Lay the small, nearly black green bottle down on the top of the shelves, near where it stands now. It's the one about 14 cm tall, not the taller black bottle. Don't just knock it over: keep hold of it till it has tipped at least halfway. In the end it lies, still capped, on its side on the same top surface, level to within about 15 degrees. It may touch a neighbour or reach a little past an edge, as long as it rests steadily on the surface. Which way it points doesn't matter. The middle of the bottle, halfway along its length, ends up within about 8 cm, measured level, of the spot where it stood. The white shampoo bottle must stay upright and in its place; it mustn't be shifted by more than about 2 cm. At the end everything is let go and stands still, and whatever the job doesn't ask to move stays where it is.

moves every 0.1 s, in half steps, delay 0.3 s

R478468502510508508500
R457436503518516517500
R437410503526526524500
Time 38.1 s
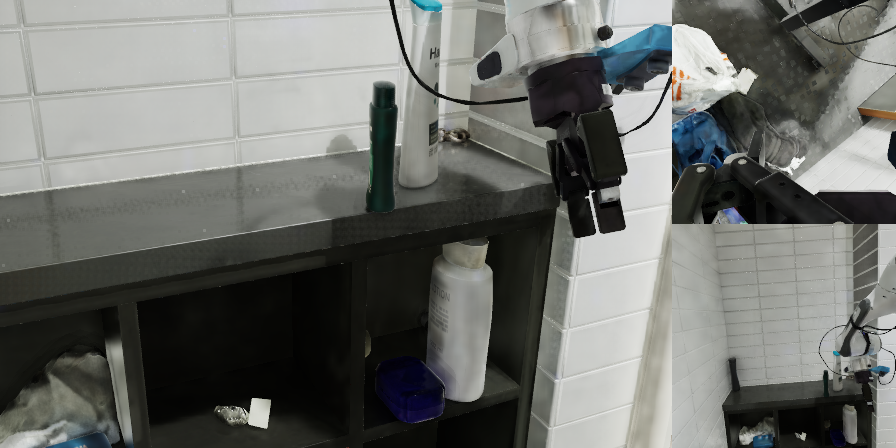C522 R563570410520588456494456410088e595432360

R429390499531530528500
R432386499532532530494
R436392499532532530494
R439406504531534528493
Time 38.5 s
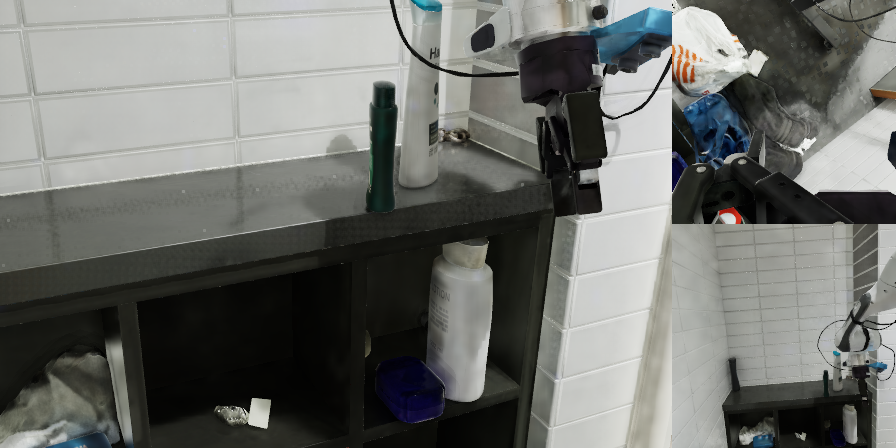C522 R557564413511592462491463408088e597429357

R440416509531534528500
R438426517529534529500
R436432522529532529500
R439438530529532529500
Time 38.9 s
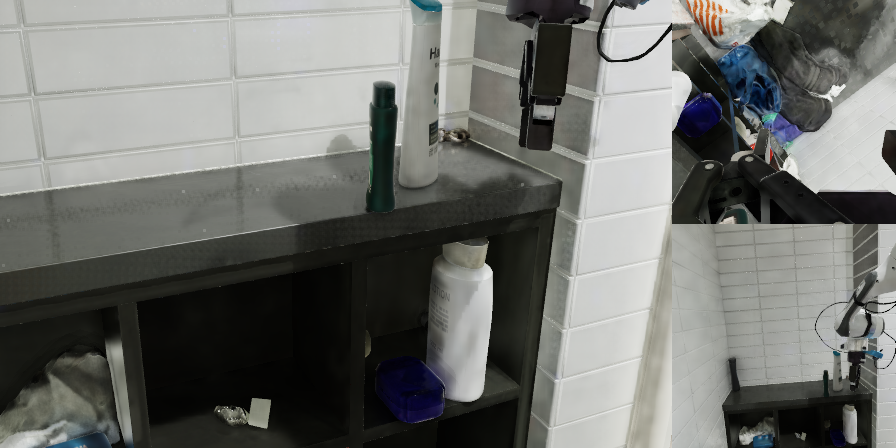C522 R545549417493597477482476405081e602419347

R438444537529532529500
R459460525521524520500
R463466527519524519495
R464470529518524517495
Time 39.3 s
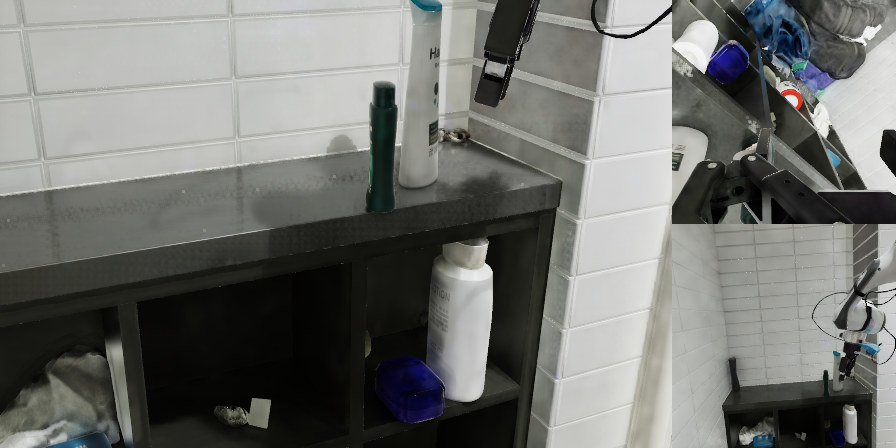C522 R536540422478597492473486405080e604414342

R463472532519522519500
R475480520513516513500
R478486518512514512500
R481490519511514510500
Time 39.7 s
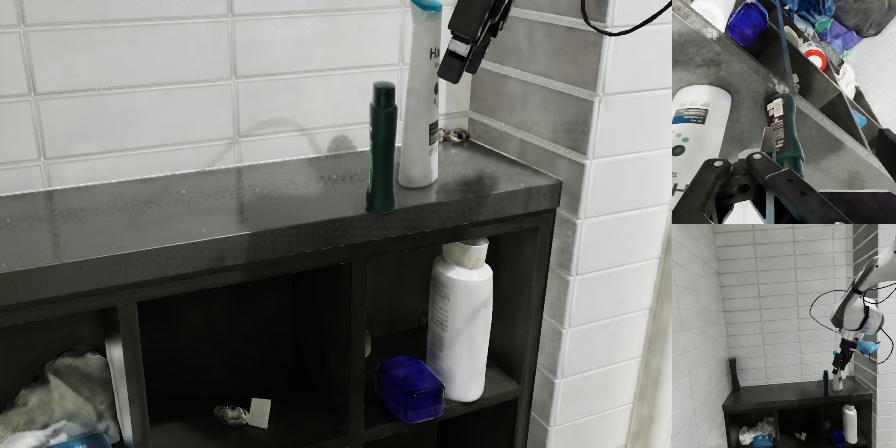C522 R528535429467594507462494408075e604414340

R479492520511514510500
R480496517508512509500
R482498516507510508500
R482498516507510508500
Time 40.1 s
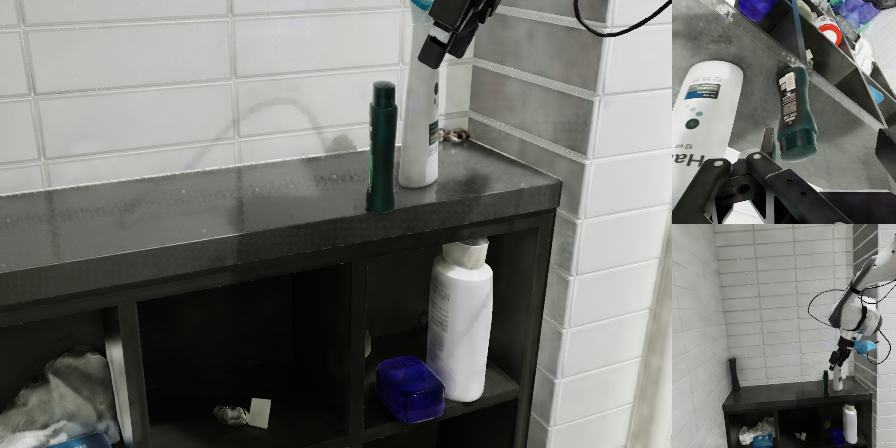C522 R525532433462591515457497410075e604414340

R481496519507510508500
R481496519507510508500
R481496519507508508500
R485498514504506507500
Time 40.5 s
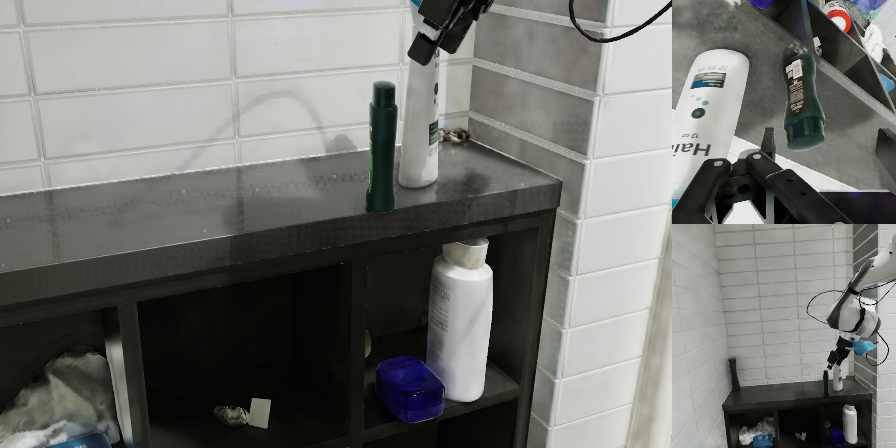C522 R523531435461590519454499411075e603414341

R487498510503506505500
R489498509
R492498510
R492498510
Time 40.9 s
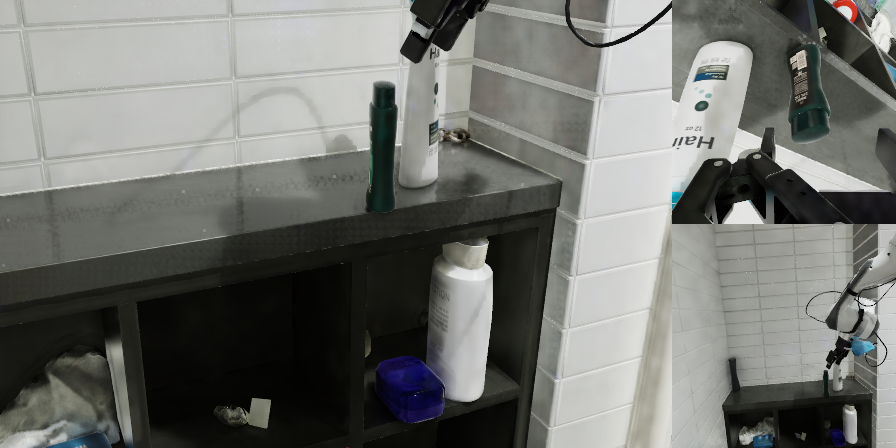C522 R522531436459589522452500412075e602415341

R492500507
R495500503
R497502502
hold
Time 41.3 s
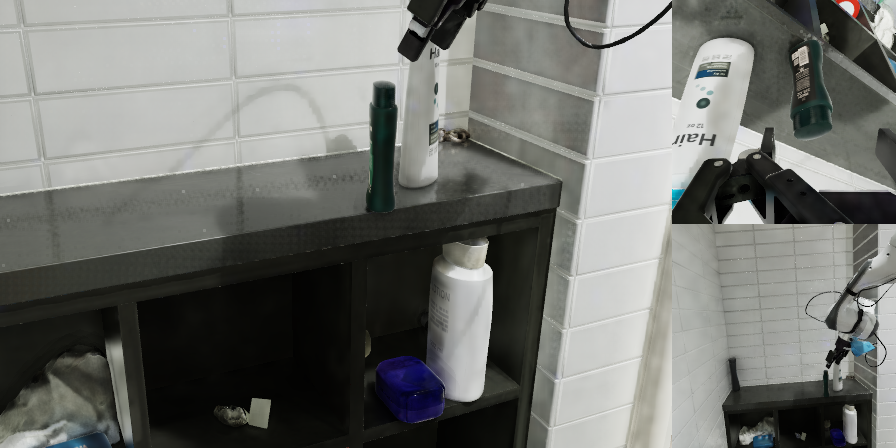C522 R521531437459588523451500413075e602415341

hold
hold
hold
R490526506502502503490
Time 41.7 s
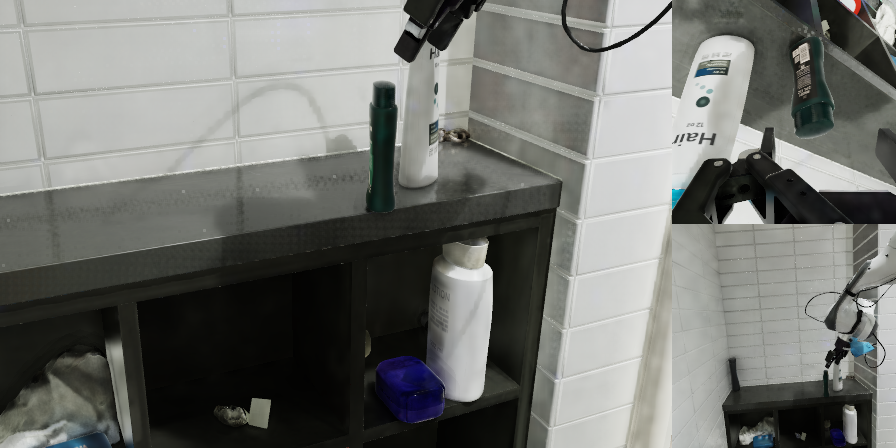C522 R520531437458588524450500413075e602415342

R478552513504506507490
R474562516504506507492
R473570521503504505500
R476562526
R480550529
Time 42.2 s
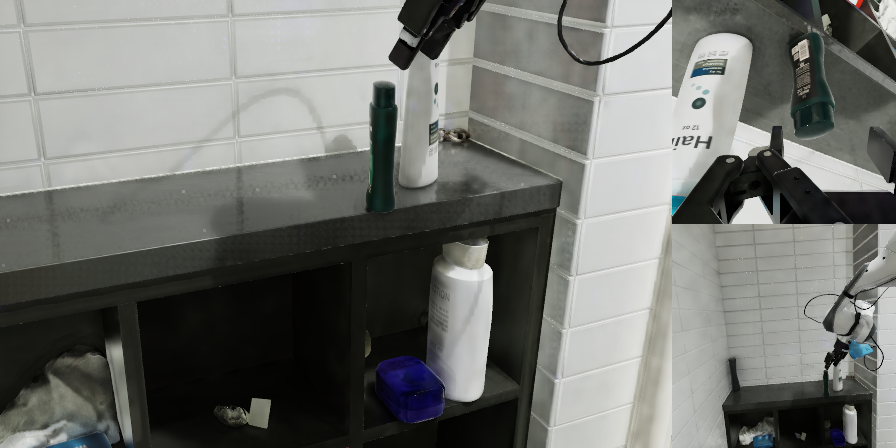C522 R519532437457587526448500414065e601416343

R485532525
R486524523
R487518517
R488516514
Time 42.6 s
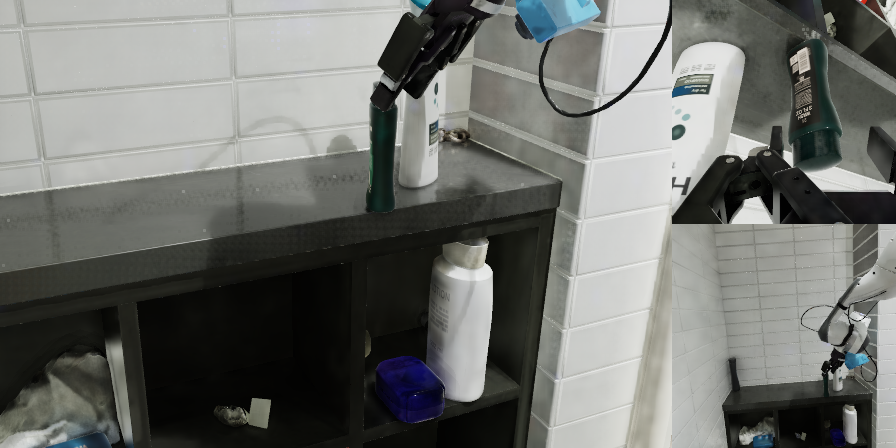C522 R515543439457586527446500416065e596423349

R491514512
R493514511
R493514511
R495510510
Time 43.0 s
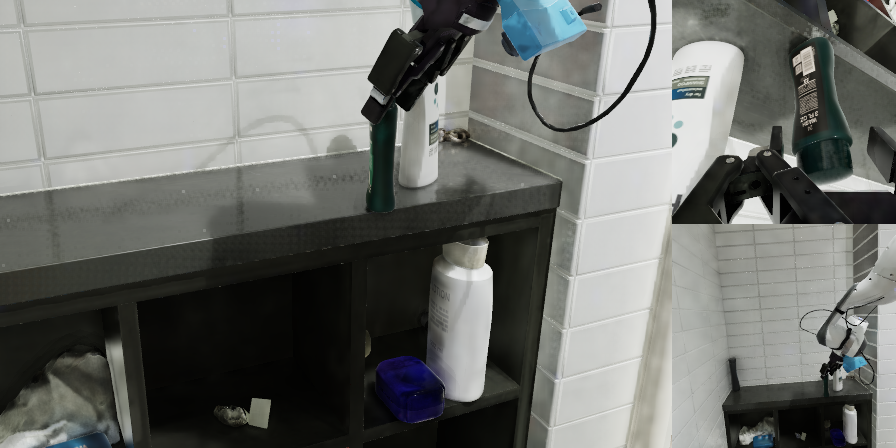C522 R513547441456586528446499416065e594426352

R496508509
R496508509
R498504508
R499502505
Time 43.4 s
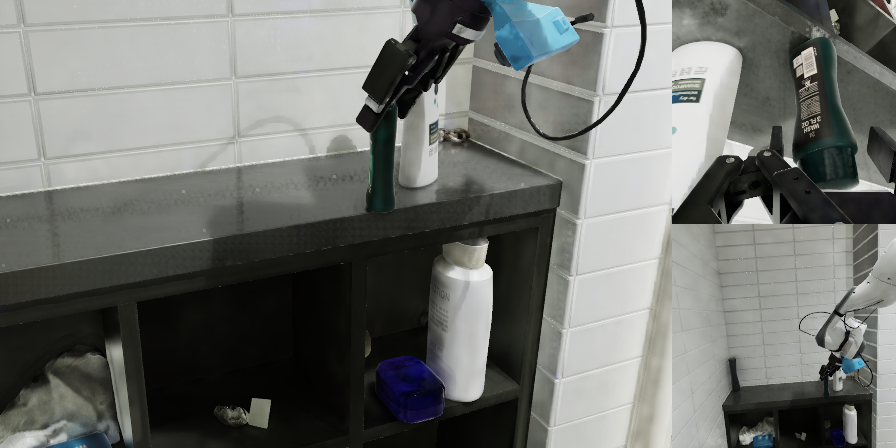C522 R512549442456586528446499416065e593428354

R500500504503498501460
R500498504503498501460
R502498503502498499460
R502498503500498500460
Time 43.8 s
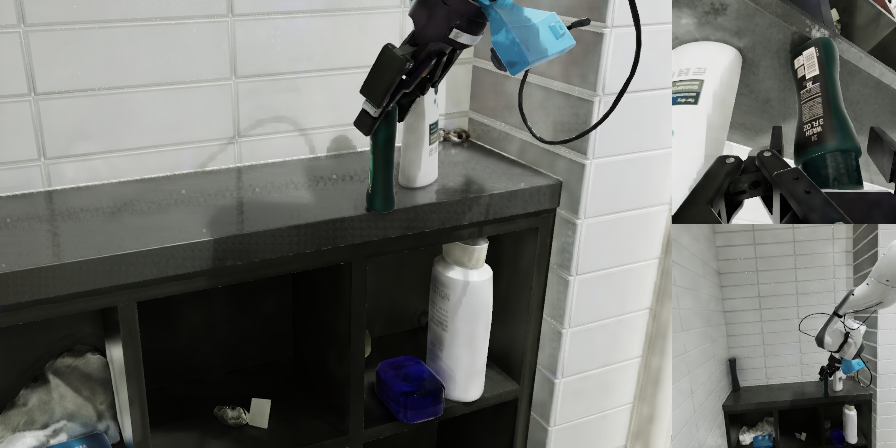C522 R511550442456585528446499416064e593429354

R502498503500498500460
R504498502500498500460
R501500502500498500460
R500500500500498500460
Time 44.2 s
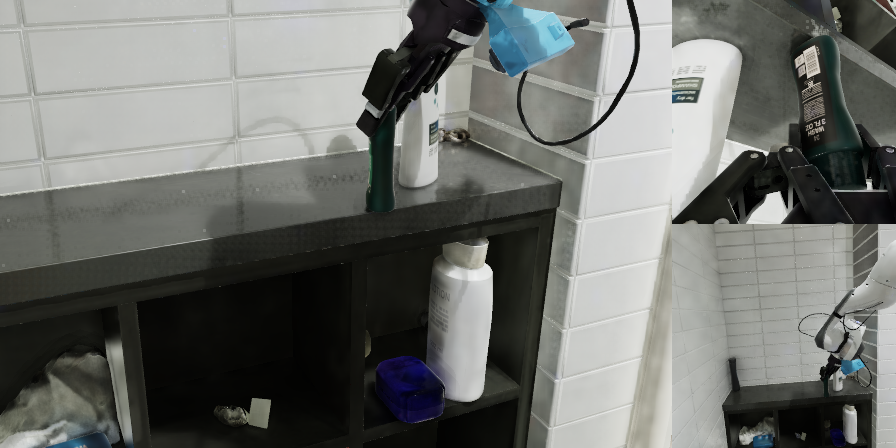C522 R511550443456585528446500416042e593429355

hold
hold
hold
hold
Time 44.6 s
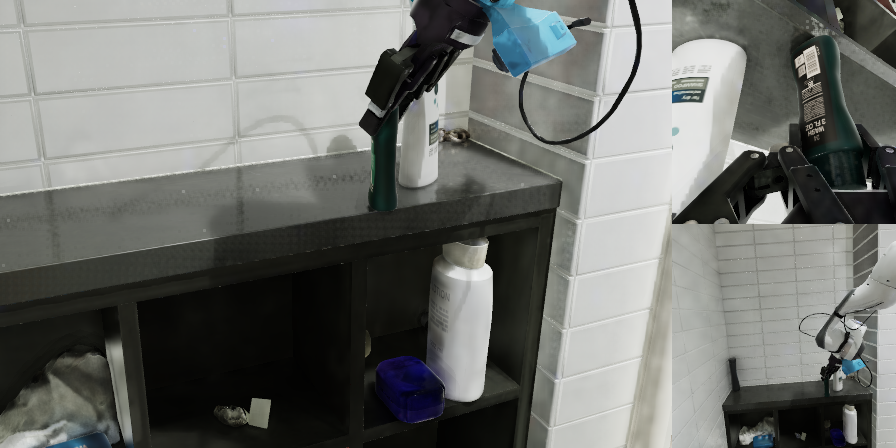C522 R512550443456585528446500416041e593429355

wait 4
R491492496494488490490
R479486492490476480490
R473484491487468471490
R469482488485468464490
R468486489489470462490
R470494493491470459490
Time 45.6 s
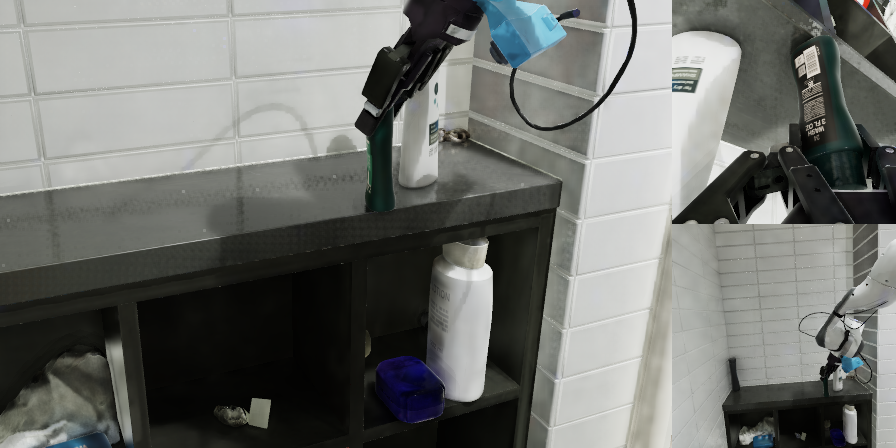C522 R510550442458588522454500411041e592429354

R470504497495472456490
R472512500496472455490
R473518505501472455490
R473518509504472456490
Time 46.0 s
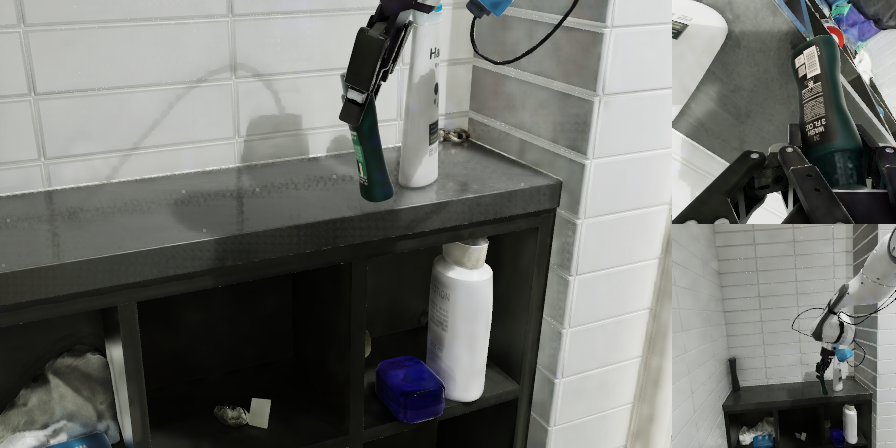C522 R505547439471595508473500404041e587431351

R475520513507472454490
R476518515509474453490
R476518515513474452490
R477518516516474453490
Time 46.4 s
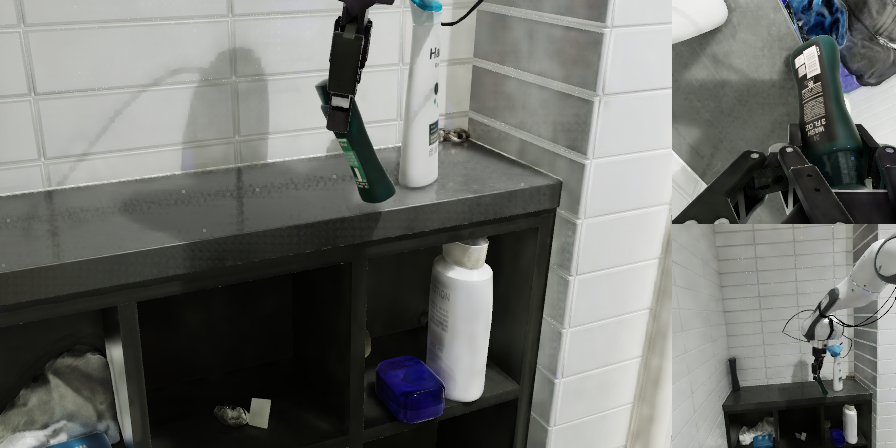C522 R501548437490599502492501400041e580438352

R478520518520472453490
R479520520523472453490
R483522522526470454490
R484520524527470456490
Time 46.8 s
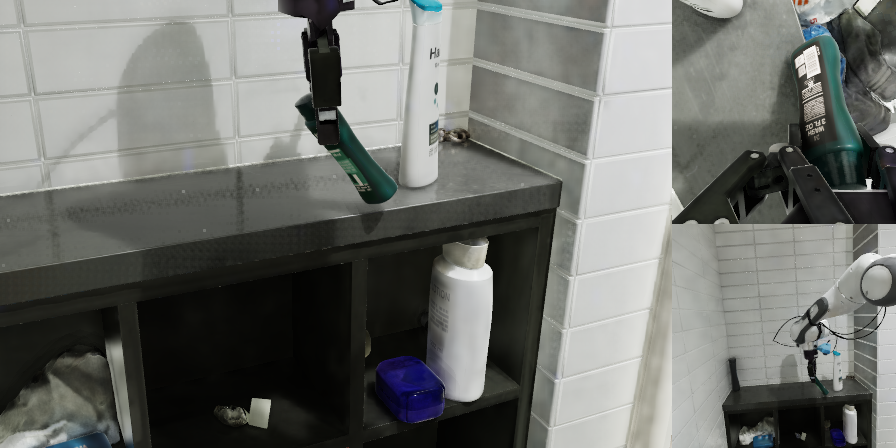C522 R498551436511599504509503400041e572448352

R487520524530470456490
R488518526532470457490
R491518527535470458490
R492518529537470457490
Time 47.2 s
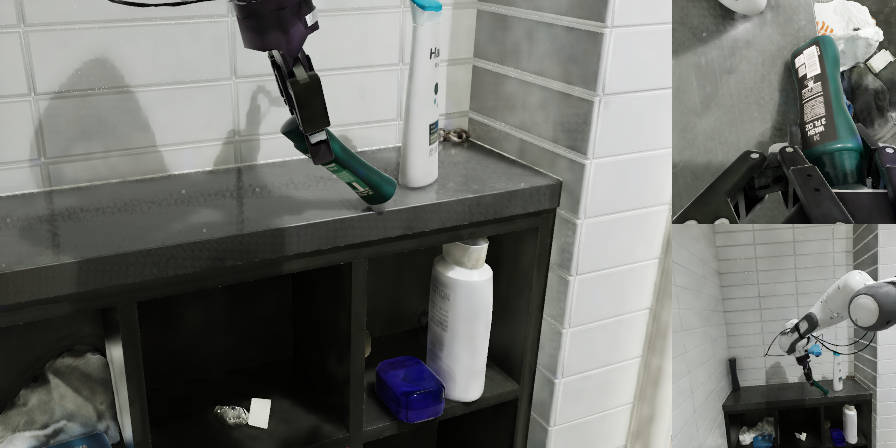C522 R496556436530594515526507404041e565460350

R494520529538470458490
R495520531539470460490
R496518533541470463490
R498514532540474466490
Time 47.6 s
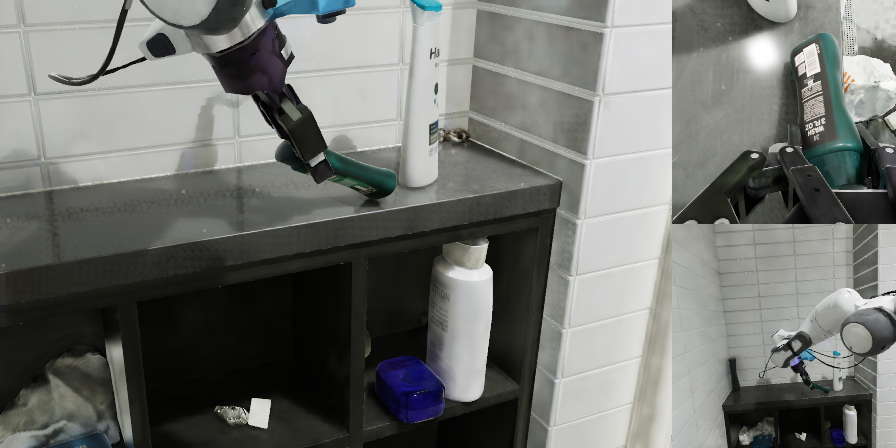C522 R496561438544584532542512410041e559472347

R494506529536478474490
R491502527530484484490
R487498524524488490490
R486498523523490495490
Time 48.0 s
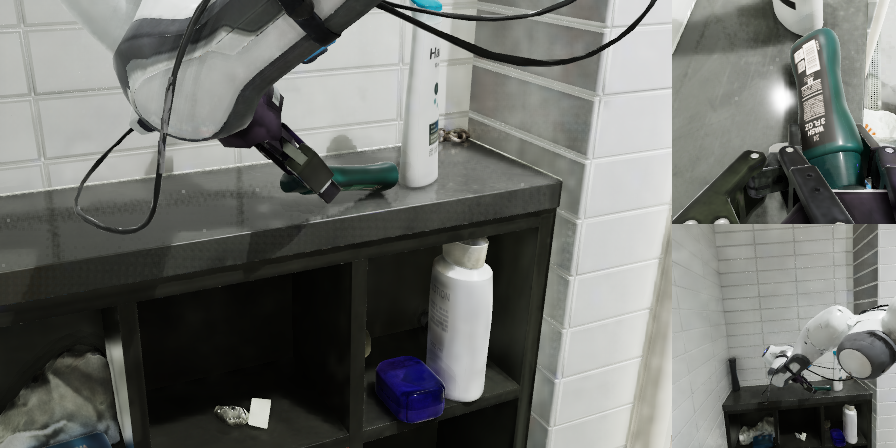C522 R498567440553569549557515419041e556481343

R486498523521492496490
R486500520521492496490
R484500517520492497490
R486500511519494500490
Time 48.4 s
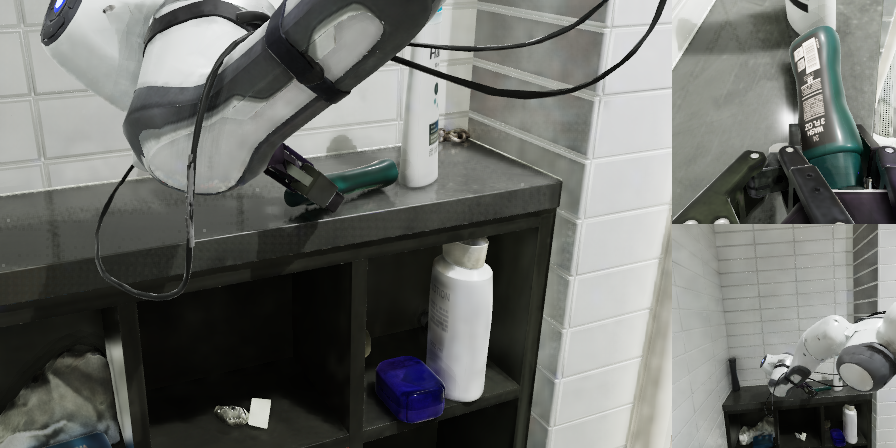C522 R498569442555562556562515423041e556486341

R487500510515496502490
R487500510514498503490
R487500510514498503490
R487500510514498503490
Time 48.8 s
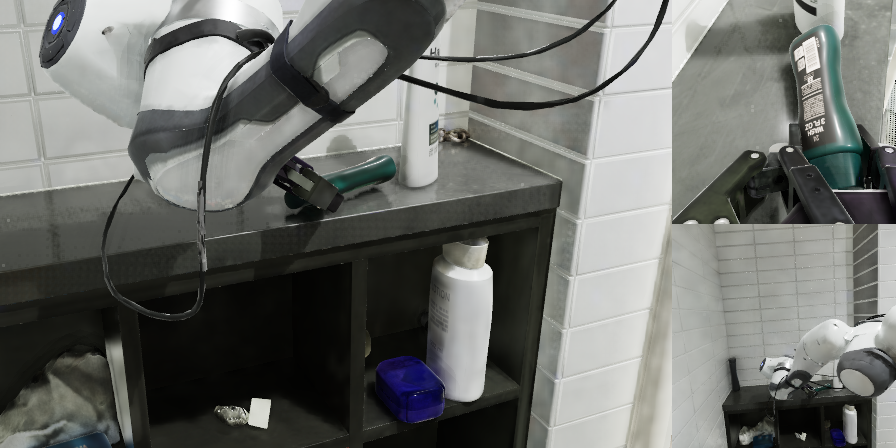C522 R498569443555558560565516425041e555488341

R489500509514498503490
R490500506512498504490
R490500503509498504490
R494502501
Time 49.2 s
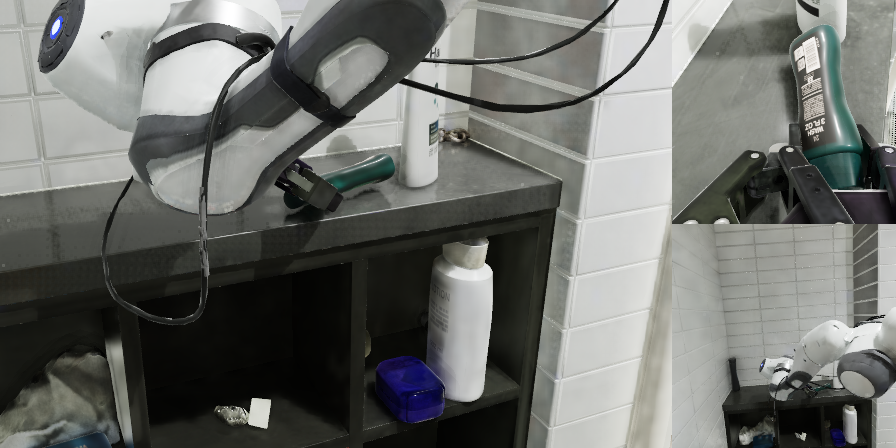C522 R498569444555557561565517426041e555489341

R496502500
hold
hold
hold
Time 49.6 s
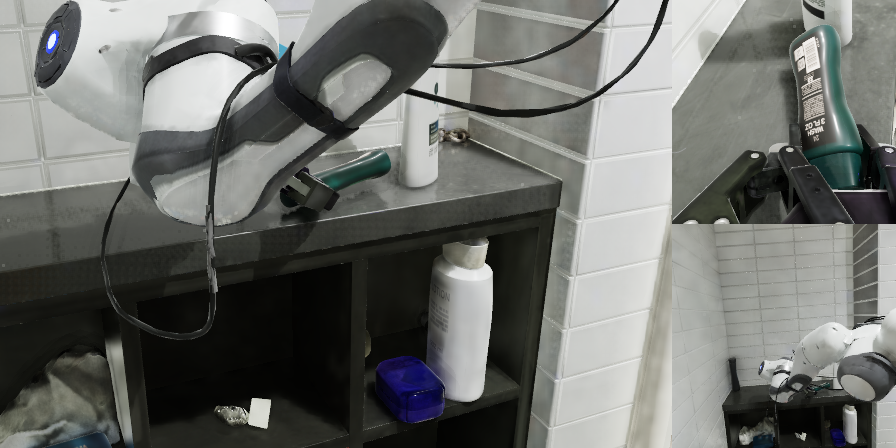C522 R497569444554555564565521427041e555490340

hold
hold
R501504497
R501504497
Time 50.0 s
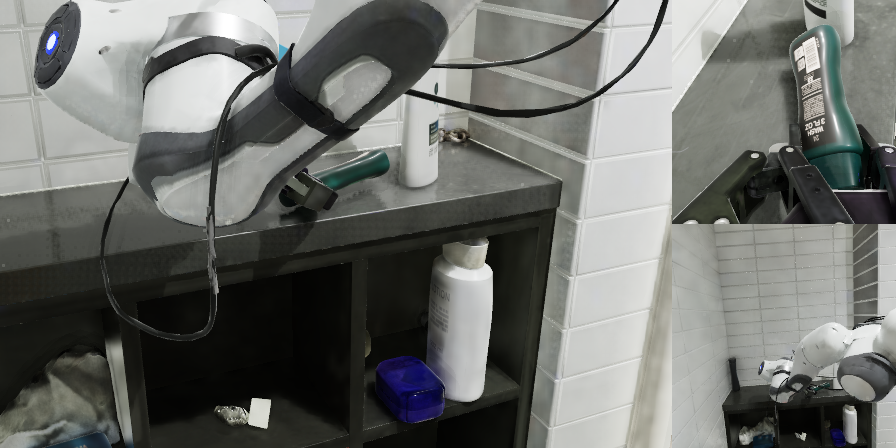C522 R496569445553555564565522427041e555490340

R502502499498500501517
R503500498499500498517
R494472487499502498517
R490446476499502498511
R477402458
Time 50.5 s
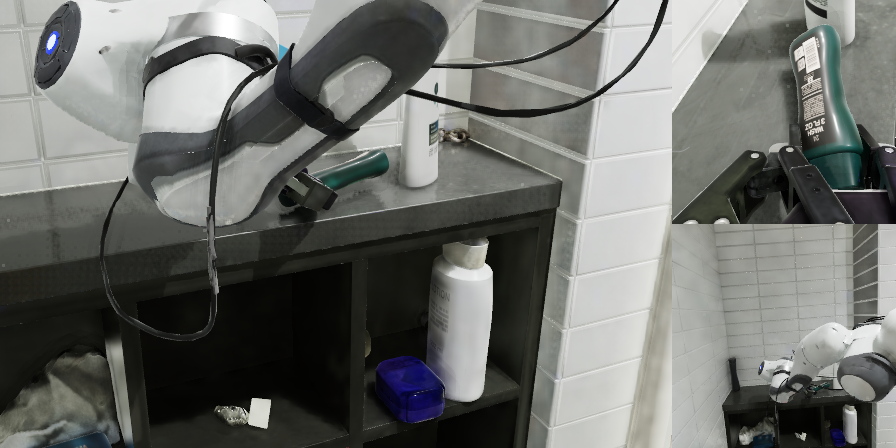C522 R496569445553555565566522428044e555490340

R470360446
R483372452498506497500
R503404463496506493500
R520444476495506491500
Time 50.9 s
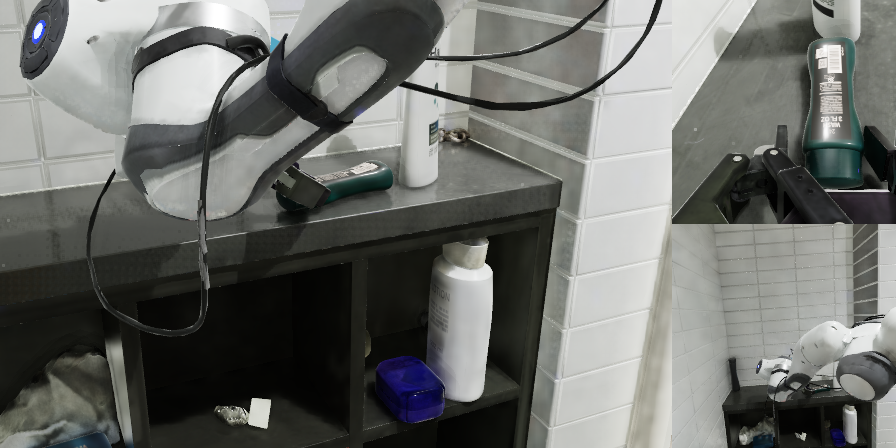C522 R493567444551555566566523429058e555489339

R531472486494506490500
R532482490494504490500
R527480491494504490500
R519474489495502491500
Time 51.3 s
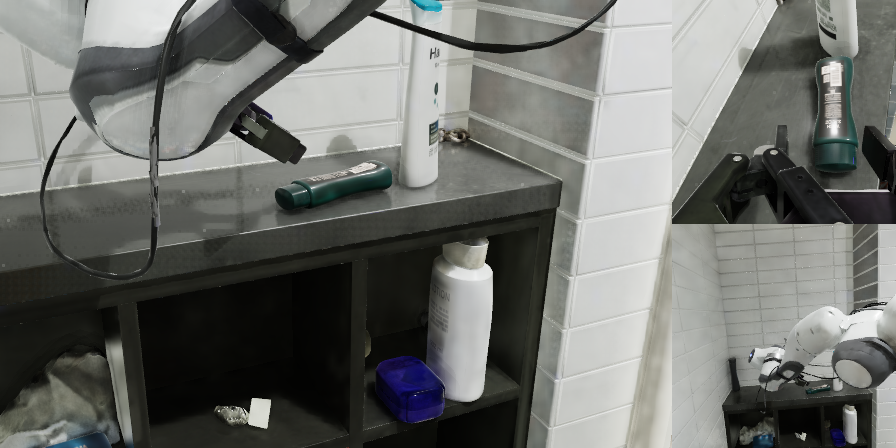C522 R487553439550555567566526429058e553481336

R510476489497502495500
R504482491
R500494493
hold
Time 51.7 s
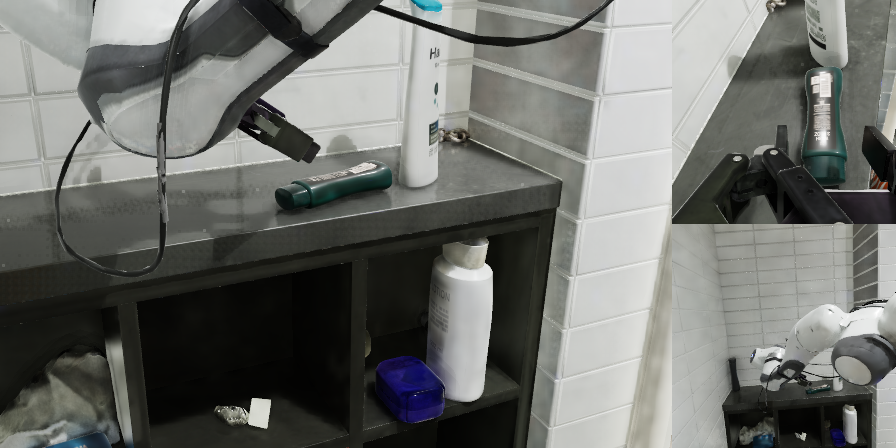C522 R491552439553554565565523428058e553479335

R499508503
R499508503
R498504504
R496504505
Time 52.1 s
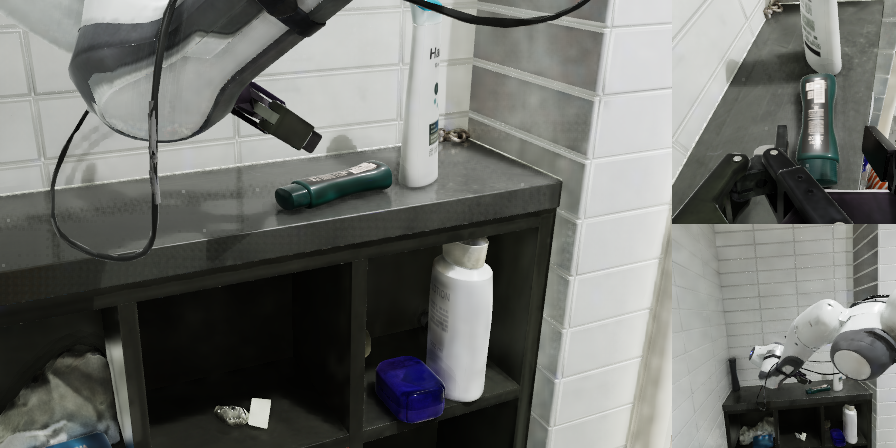C522 R491550437554554564565521427058e553476334

R496502505
R496502505
R496502505
R496502505
R496502505
R496502505
R495502503
R495502503
R497504502
R498504501
hold
